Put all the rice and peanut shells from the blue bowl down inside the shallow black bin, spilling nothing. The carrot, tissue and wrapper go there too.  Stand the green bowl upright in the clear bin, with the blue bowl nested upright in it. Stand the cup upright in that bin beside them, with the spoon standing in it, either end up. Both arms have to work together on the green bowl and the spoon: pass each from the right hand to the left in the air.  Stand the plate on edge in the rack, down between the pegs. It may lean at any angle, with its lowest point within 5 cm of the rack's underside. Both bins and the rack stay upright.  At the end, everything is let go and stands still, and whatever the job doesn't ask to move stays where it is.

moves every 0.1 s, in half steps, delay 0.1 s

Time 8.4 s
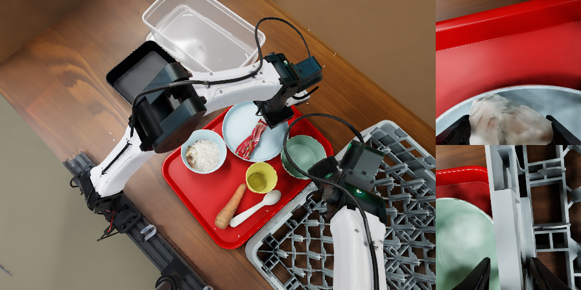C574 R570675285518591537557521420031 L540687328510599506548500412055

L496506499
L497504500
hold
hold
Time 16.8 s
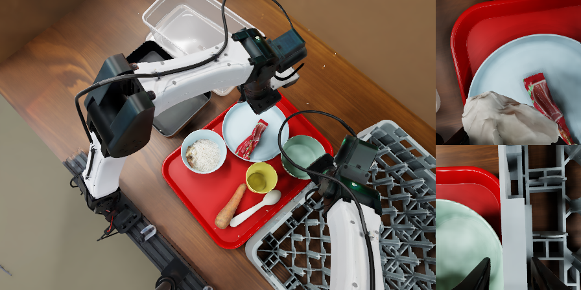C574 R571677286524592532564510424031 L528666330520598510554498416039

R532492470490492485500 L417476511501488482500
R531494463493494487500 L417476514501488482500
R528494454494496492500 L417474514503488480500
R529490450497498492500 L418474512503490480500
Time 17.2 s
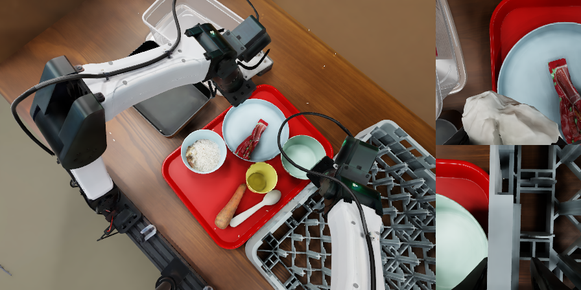C574 R572678283525592529568504427031 L515662334529595515562494422039

R529484450498498490500 L421476509503492480500
R532484447496500490500 L421478509503492480500
R535486450496502490500 L422480508505492480500
R536486460496504490500 L421484506505492480500
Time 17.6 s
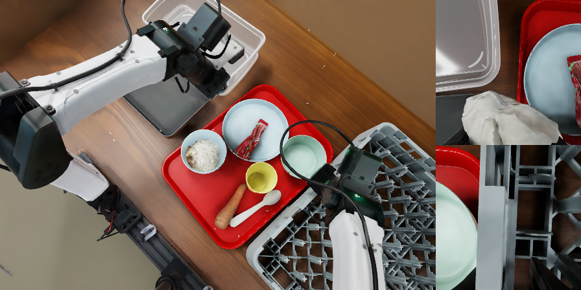C574 R572678280524592531571506430031 L502657338537590521568489427039

R535486464494504489500 L421490506504494479500
R534484469494506489500 L427514506503494480500
R534484469496506487500 L435534503503496483500
R534484469496506487500 L453562493500500489500
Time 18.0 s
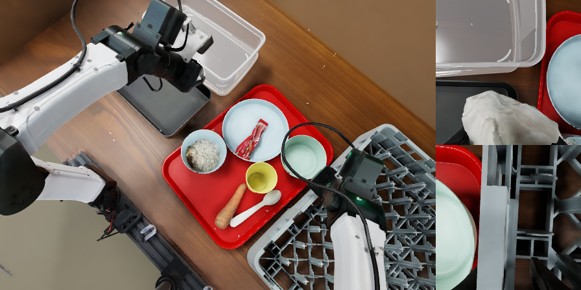C574 R572678279523592532571506430031 L489655342545585529573484433039

R534484469496506487500 L467576490500504492500
R532484473496506490500 L481586485497506494500
R528486477496506490500 L487590485496506499500
R525486483497506489500 L491596483494506500500
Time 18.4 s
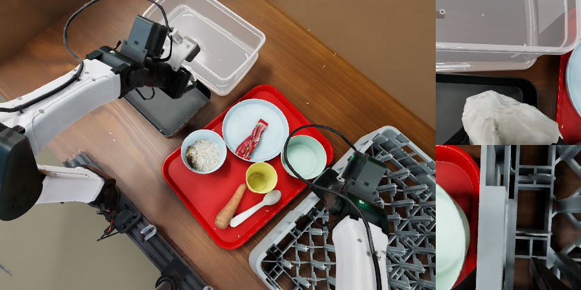C574 R574677277524592531571505430031 L485664343549581532573482434039

R518488490500504492500 L490598482492504503500
R510492496 L487580479492504503500
R507496499 L487568482492504503500
R504498501 L489560483493504501500
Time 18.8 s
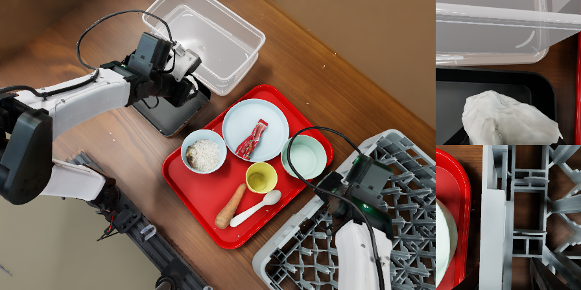C574 R576676275527592529570502429031 L485676343549581531572481433039

R504498501 L489558483493504501500
R504498501 L488554480494504503500
L487546482496502501500
L487540482494502503500
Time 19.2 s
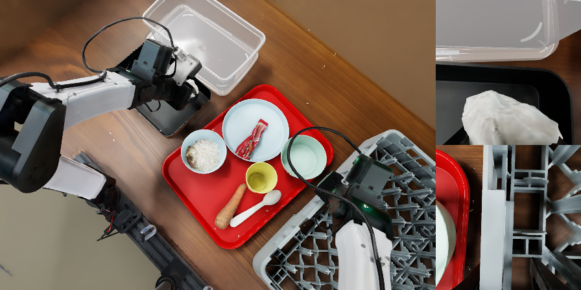C574 R576676275527592529570501429031 L485681343550581531572481433039

L487540482494502503500
L489540483494502503500
L487542482494502503500
L486540480494502503500
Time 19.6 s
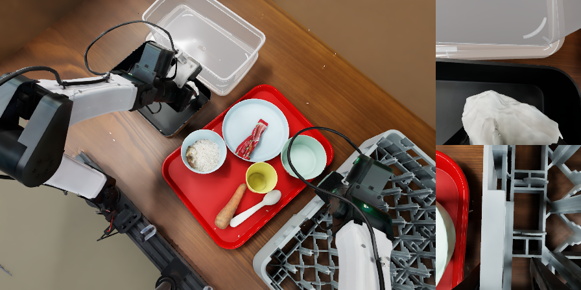C574 R576676275528591529570501429031 L485684343550581531572481433039

L486534480494502503500
L487528482494502503500
L489524483494502503500
L487522485494502503500
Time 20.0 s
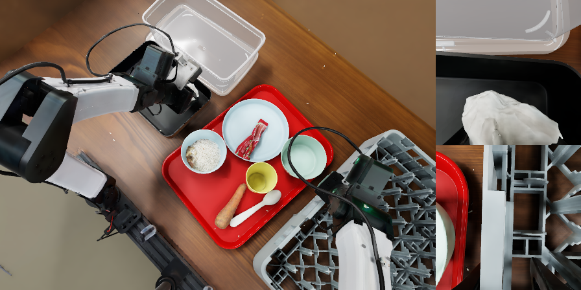C574 R576676275528591529570501429031 L485686343550581530572481433039

L487522485
L487522485
L491518486
L496510490
L499504496
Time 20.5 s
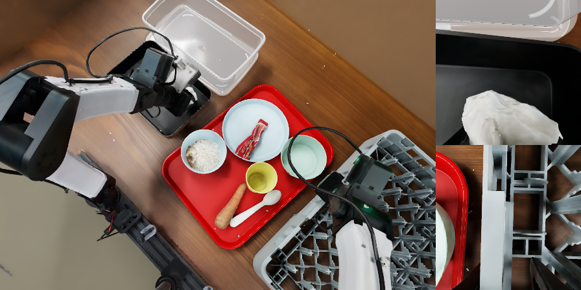C574 R576676275528591529570501429031 L484688341548583528572481433039

hold
hold
hold
hold
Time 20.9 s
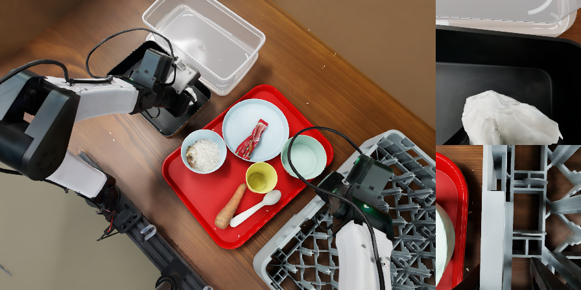C574 R576676275528591529570501429031 L484688341549583528572480433039

R497500492
R497500483
R493482487
R489464492
R487442499497500503500
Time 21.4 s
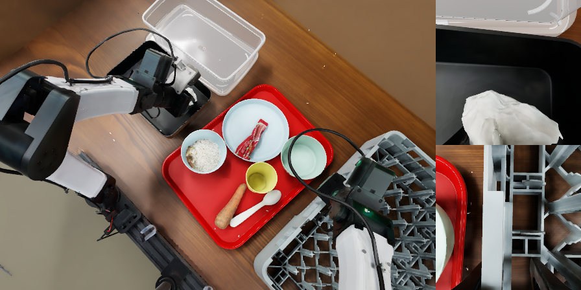C574 R576674274529591530569501428031 L484689341549583528572480433039

R490420510
R483422523508516500500
R475434529513532501500
R464464529514542506500
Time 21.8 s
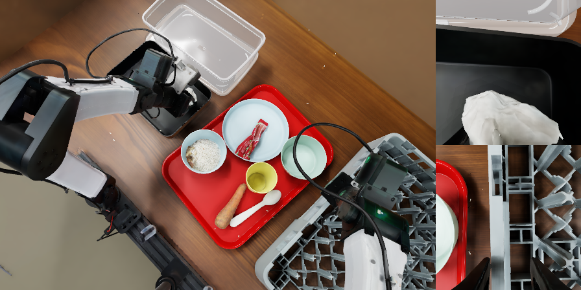C574 R577664272531591526565499424031 L484689341549583528572480433039

R451490533514546511500
R445504530516546515500
R445506530516548515500
R445512530514550517500
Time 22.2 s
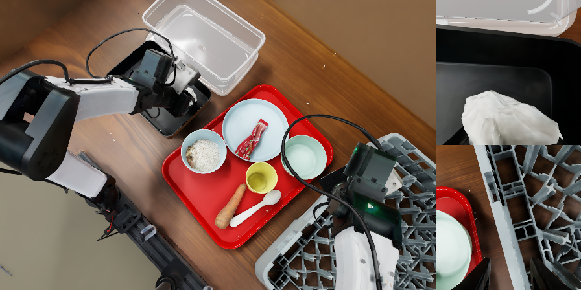C574 R574659273539589523543504410031 L484689341549583528572480433039

R444514532514550517500
R444522532513550518500
R444532529510550518500
R444536529510550518500
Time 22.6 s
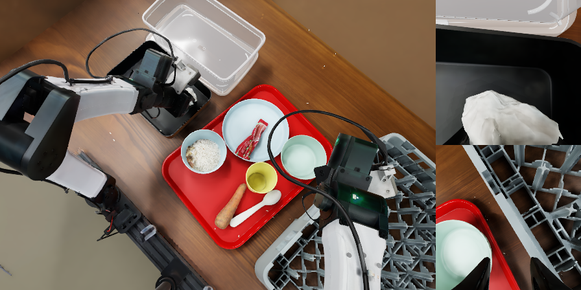C574 R569657275543588520517513402031 L484689341549583528572480433039

R442536530509550517500
R442546530509550517500
R441556532509550517500
R447570526504536516500
